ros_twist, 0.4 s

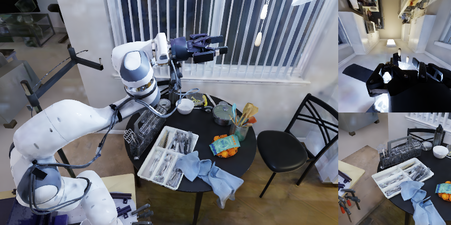R 146 -495 1072, -15 -98 14, 99 -15 0, 70. Camera -482 -216 1399, 72 -12 -68, -17 -99 0

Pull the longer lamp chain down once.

finished: true
